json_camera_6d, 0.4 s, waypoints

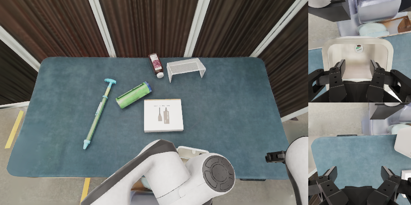R 403 180 519, 1 39 92, -100 -4 3, 85. L 132 268 634, 1 39 92, -98 -18 8, 48. Camera 863, -1 -39 -92
{"right": {"position": [0.403, 0.180, 0.519], "rotation": [-0.049, 0.920, -0.390, -0.999, -0.041, 0.029], "gripper": 0.085}, "left": {"position": [0.132, 0.268, 0.634], "rotation": [-0.194, 0.905, -0.378, -0.981, -0.176, 0.081], "gripper": 0.048}}

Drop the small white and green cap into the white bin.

{"right": {"position": [0.403, 0.179, 0.519], "rotation": [-0.049, 0.920, -0.390, -0.999, -0.040, 0.029], "gripper": 0.085}, "left": {"position": [0.131, 0.237, 0.559], "rotation": [-0.195, 0.903, -0.382, -0.981, -0.177, 0.082], "gripper": 0.048}}
